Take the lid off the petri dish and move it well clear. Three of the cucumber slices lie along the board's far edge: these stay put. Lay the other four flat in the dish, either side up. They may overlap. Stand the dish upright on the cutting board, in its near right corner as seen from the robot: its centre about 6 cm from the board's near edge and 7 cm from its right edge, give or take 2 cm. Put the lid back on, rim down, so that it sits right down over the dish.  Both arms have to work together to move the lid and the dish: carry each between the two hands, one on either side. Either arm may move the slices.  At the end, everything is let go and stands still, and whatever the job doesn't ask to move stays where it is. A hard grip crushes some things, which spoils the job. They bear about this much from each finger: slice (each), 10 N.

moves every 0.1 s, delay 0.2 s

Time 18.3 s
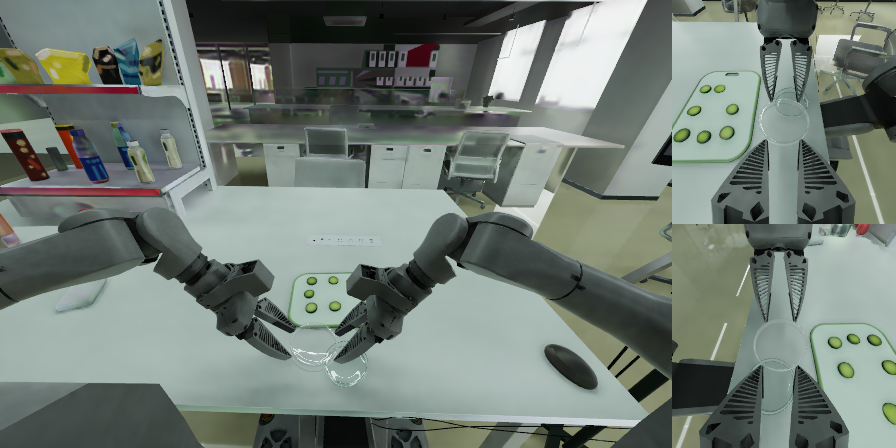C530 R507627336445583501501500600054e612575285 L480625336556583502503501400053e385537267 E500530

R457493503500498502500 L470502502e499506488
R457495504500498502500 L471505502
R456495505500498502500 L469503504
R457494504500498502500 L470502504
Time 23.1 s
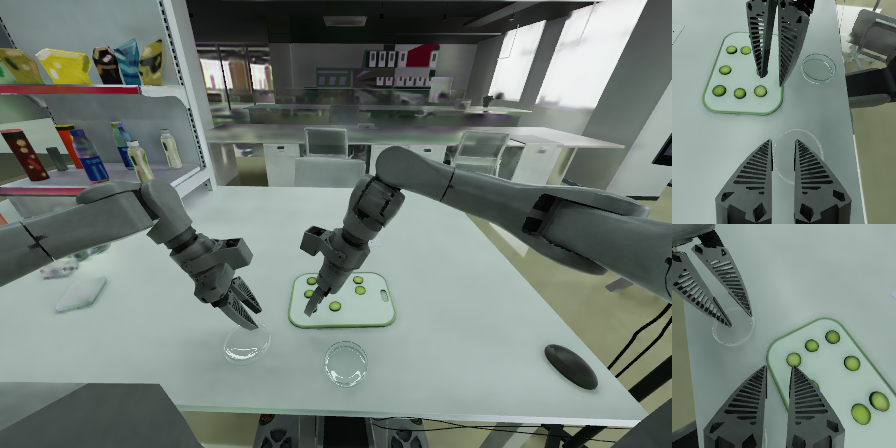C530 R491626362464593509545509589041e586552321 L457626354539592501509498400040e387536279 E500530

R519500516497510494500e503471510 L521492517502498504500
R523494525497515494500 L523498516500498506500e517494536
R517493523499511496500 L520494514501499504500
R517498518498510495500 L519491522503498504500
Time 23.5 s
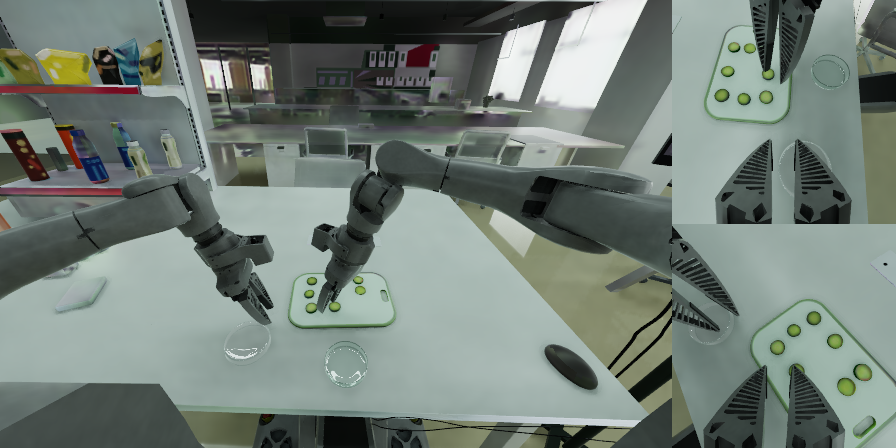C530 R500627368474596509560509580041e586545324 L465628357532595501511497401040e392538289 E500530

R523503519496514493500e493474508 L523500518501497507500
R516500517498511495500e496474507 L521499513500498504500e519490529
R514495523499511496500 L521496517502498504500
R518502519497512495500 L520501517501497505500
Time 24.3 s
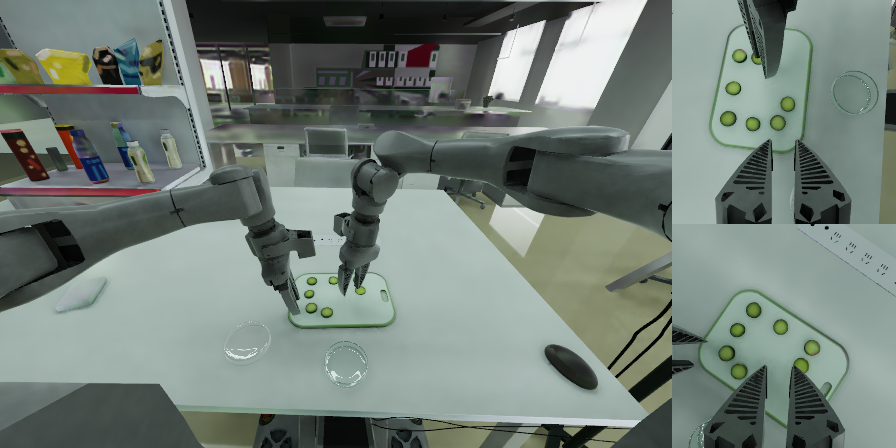C530 R516630381491599507583504556041e580534328 L480630366519598502516499401040e407534311 E500530

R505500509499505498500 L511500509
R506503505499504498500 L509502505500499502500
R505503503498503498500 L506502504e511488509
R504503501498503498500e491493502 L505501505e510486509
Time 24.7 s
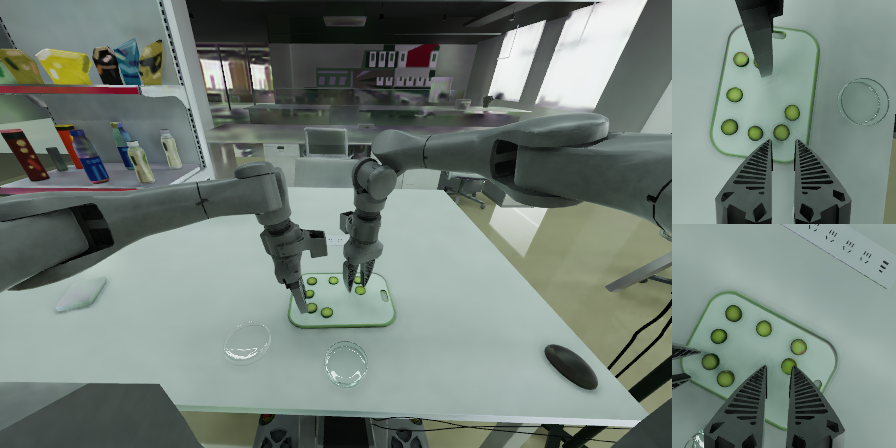C530 R520631386495600505588502548041e576531329 L485631369515599502518500402040e414531317 E500530

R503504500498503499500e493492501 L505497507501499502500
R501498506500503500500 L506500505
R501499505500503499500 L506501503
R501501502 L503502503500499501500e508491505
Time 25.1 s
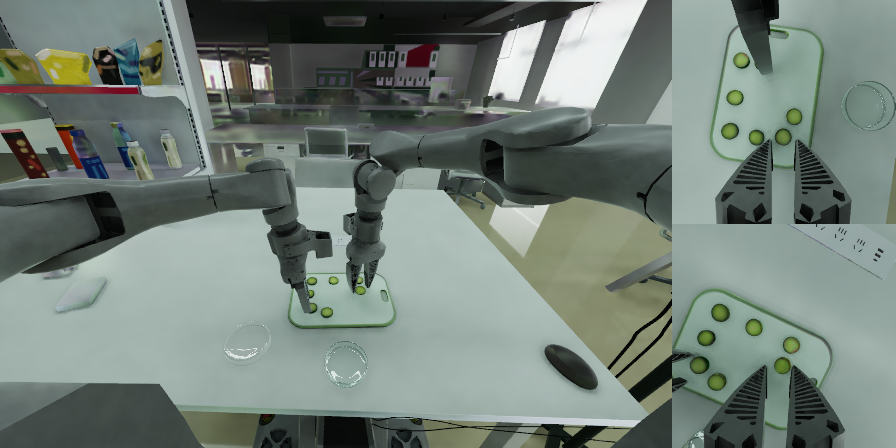C530 R523633387498600503590501544041e572530329 L487631370513599503518500402040e417527320 E500530

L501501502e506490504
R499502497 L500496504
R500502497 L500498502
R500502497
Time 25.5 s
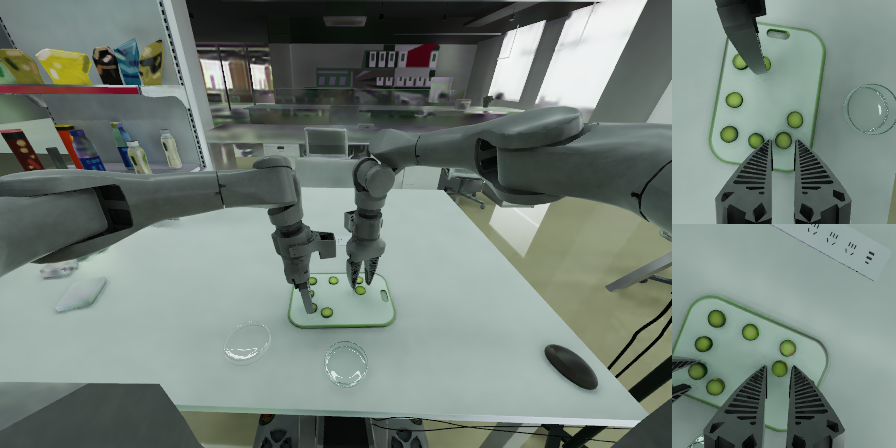C530 R524632389498600504591500541041e571530329 L488632371512599503519501402040e420525321 E500530

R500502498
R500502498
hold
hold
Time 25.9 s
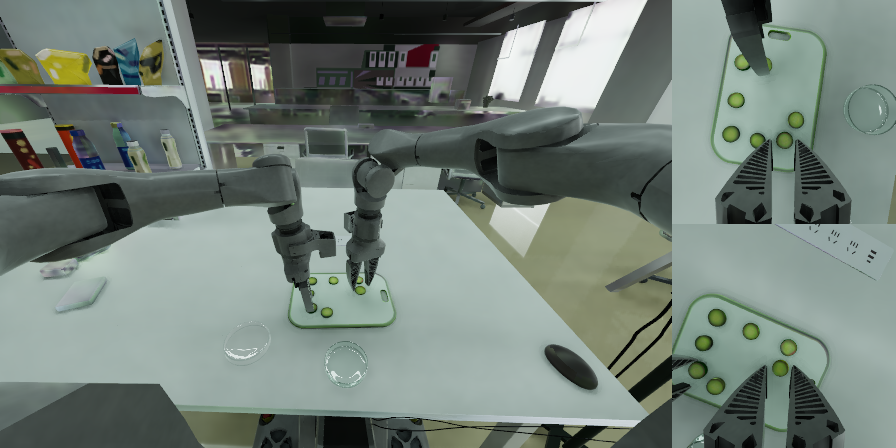C530 R523632388498600503591500542041e571530329 L488632371512599503519501402040e420525321 E500530

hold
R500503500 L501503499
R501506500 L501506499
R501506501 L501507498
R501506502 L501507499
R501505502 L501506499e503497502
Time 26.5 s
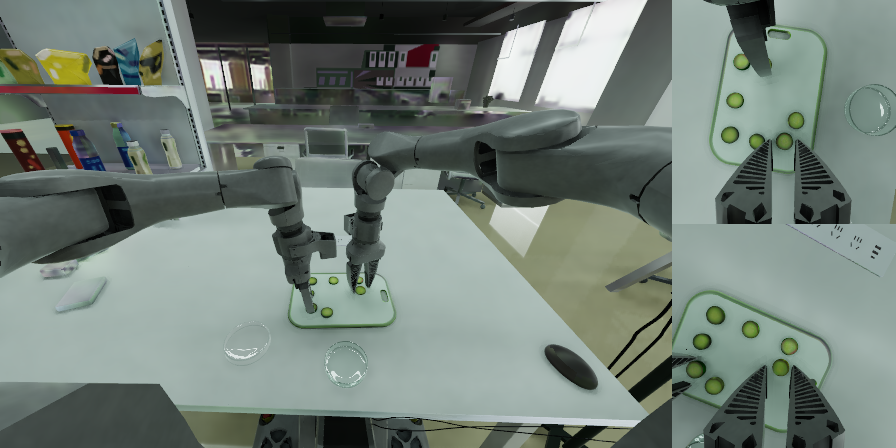C530 R524634387498600503591500542041e571531329 L488633371512599503519501402040e420525321 E500530

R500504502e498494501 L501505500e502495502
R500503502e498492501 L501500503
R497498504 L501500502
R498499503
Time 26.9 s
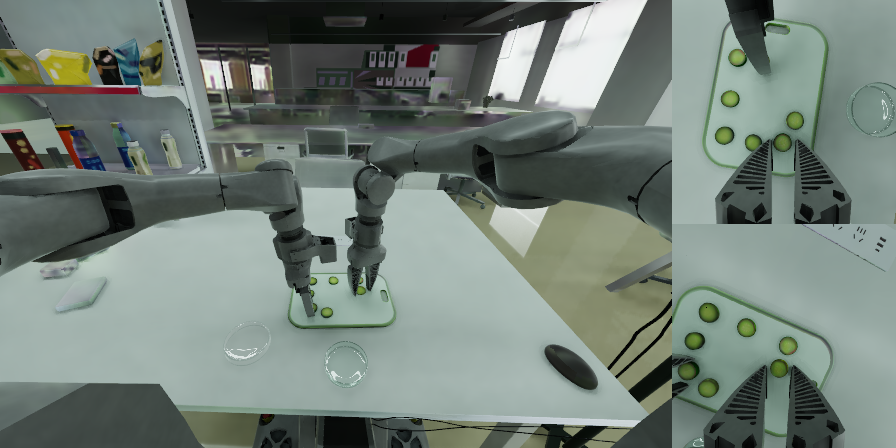C530 R524636387499600502591500542041e571531329 L488635370511599503519500402040e421525322 E500530

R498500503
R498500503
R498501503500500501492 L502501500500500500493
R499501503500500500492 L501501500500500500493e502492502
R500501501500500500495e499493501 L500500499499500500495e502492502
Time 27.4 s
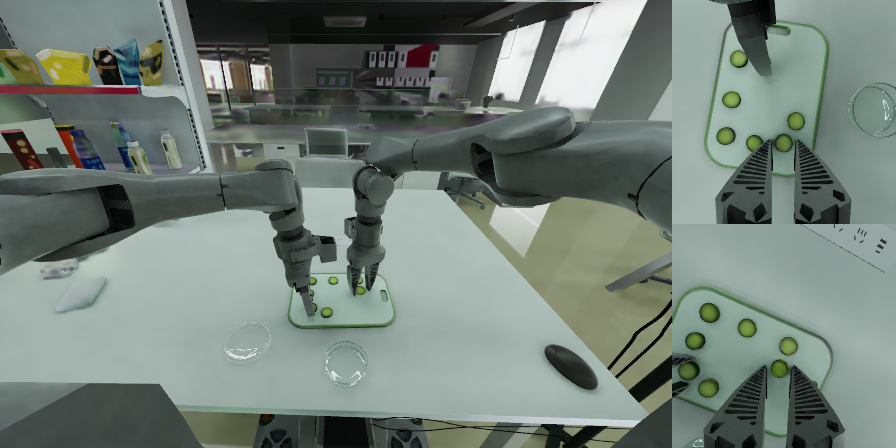C530 R524636388499600503591500542040e570530330 L488635371511599503519501402039e421525322 E500530

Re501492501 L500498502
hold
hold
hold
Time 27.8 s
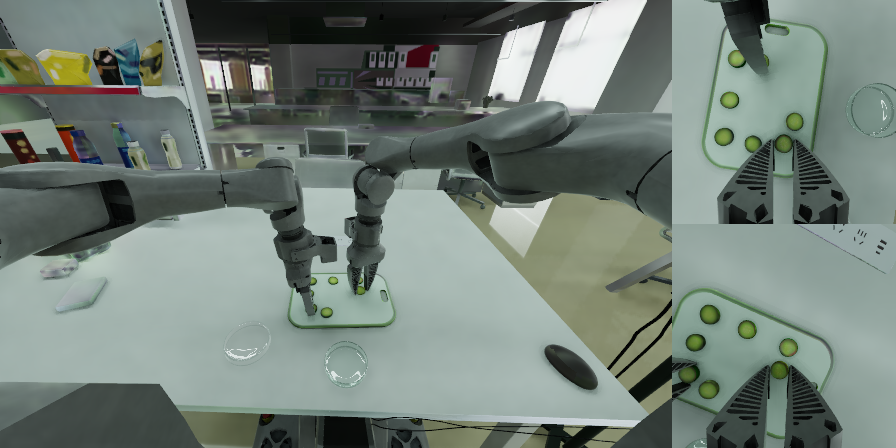C530 R524636388498600503591501542033e570528330 L489635370511599502519500402033e421523322 E500530

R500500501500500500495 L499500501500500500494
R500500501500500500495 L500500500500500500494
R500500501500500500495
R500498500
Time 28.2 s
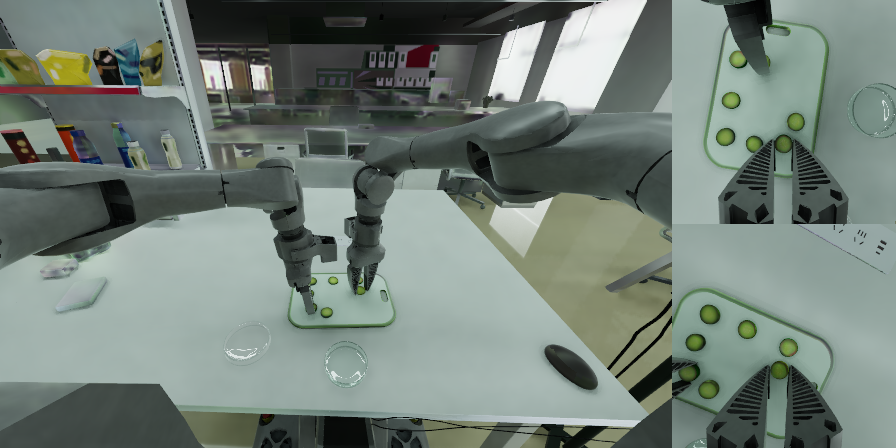C530 R524636388498600503591500542033e569528330 L488635371511599503519500402030e421523322 E500530

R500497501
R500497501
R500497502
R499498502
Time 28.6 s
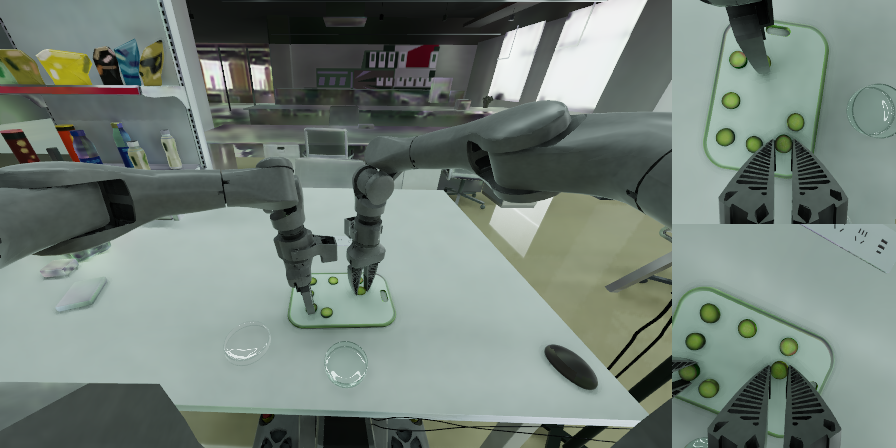C530 R524636388499600502591500542029e570528330 L489635371511599502519500402029e421523322 E500530

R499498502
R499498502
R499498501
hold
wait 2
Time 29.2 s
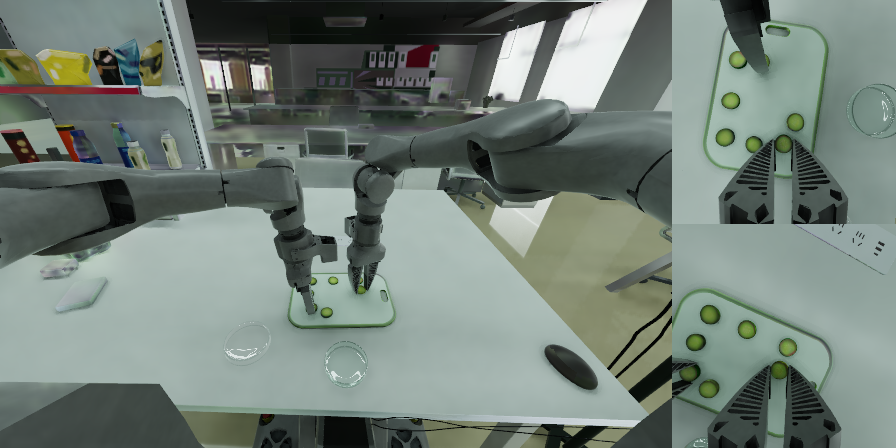C530 R524636388499600503591500542029e569528330 L489635371512599502519500402029e421523322 E500530

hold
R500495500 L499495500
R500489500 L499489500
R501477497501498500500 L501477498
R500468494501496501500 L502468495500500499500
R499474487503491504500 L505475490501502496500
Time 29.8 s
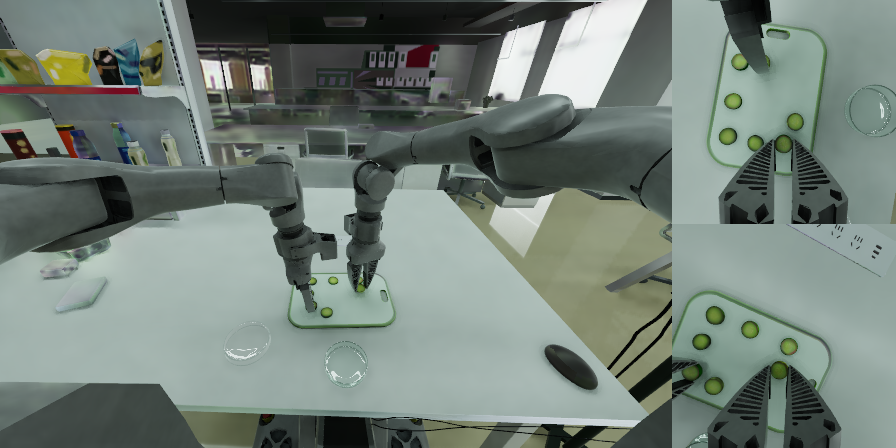C530 R523634388498600503591501542029e570526330 L489633371511599503519500402029e421522322 E500530

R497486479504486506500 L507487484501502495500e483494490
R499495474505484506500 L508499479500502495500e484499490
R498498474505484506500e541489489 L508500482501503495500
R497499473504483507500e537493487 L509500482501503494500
